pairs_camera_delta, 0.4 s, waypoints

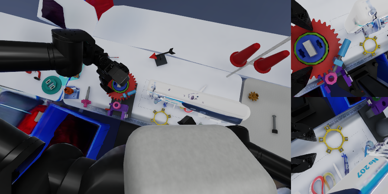R 168 155 770, -29 -15 94, 78 -61 14, 32. L -128 -63 721, 20 35 91, -66 74 -14, 91. Camera 863, 0 -20 -98

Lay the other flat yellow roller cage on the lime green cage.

R: position x=-21 y=+22 z=+21 rotation rx=+2.9 ry=-2.4 rz=-3.5 grip=+1 | L: position x=+0 y=+0 z=+0 grip=+1
